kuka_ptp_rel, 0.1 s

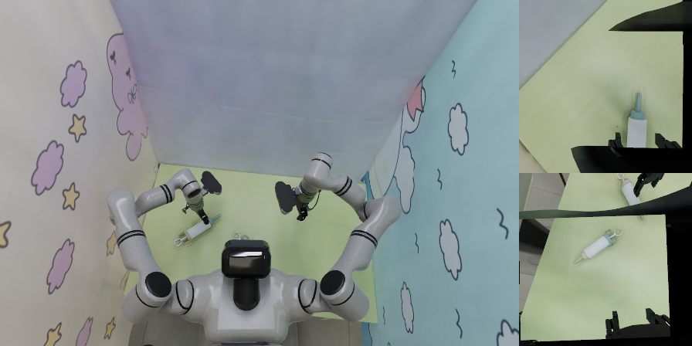R joints 62 74 -103 -97 -95 -113 138, 312 -178 273, 2 5 -100, 97 23 3, 51. L joints -63 -77 148 82 -80 -71 -6, 354 196 107, 6 3 -100, -77 -64 -6, 62. Camera -95 -13 1316, 47 -2 -88, -1 -100 2

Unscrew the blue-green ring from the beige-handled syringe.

R: PTP_REL {A1 0.54, A2 0.06, A3 -0.16, A4 -0.02, A5 0.26, A6 -0.31, A7 -0.13}
R: GRIP(50.5)
L: PTP_REL {A1 -0.16, A2 -0.18, A3 0.05, A4 -0.17, A5 -0.23, A6 -0.57, A7 0.64}
